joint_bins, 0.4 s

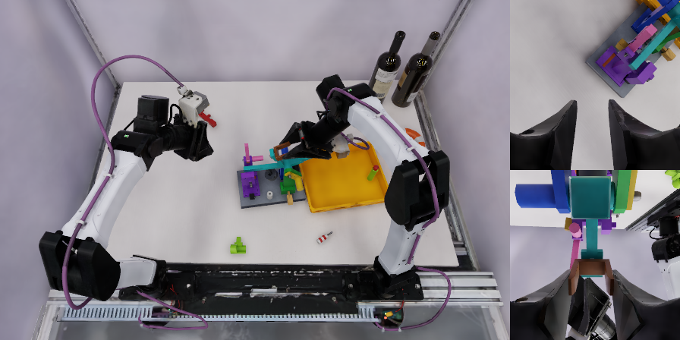R joints 20 107 96 -71 -34 106, 317 -51 209, -9 57 -82, -99 -14 1, 37. L joints -12 75 68 -38 27 10, 315 165 231, 52 -58 -63, -61 -77 20, 27. Camera -170 12 970, 49 3 -87, 1 -100 -3

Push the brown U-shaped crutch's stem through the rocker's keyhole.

128 128 129 126 130 128 197 128 128 128 128 128 128 81
